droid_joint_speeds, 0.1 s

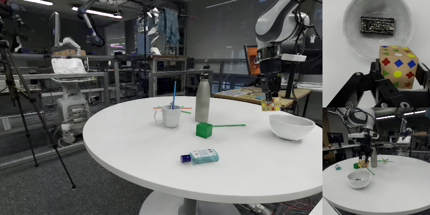R joints -22 3 4 -134 -4 125 -19, 421 -154 152, -23 1 -97, -5 100 2, 54. Camera 80 622 305, 81 -52 -26, -54 -84 1

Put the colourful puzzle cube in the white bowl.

[-0.07, 0.19, -0.07, -0.05, -0.06, 0.18, 0.01, 0.84]
